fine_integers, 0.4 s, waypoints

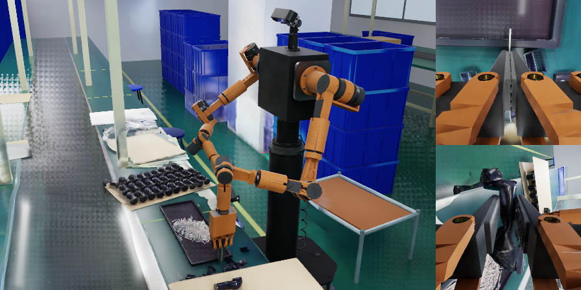R 350 214 121, -8 87 -48, 22 48 85, 16. L 489 453 29, -1 -14 -99, -100 -4 2, 0. Camera 940 1679 915, -32 -88 -34, -94 34 0
35043,21374,12063,-2319,-25462,-14953,1640,48867,45320,2864,21904,-20945,1340,0

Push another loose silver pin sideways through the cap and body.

35062,21204,11818,-2270,-25516,-14935,0,49170,44463,4959,21918,-20988,1506,0
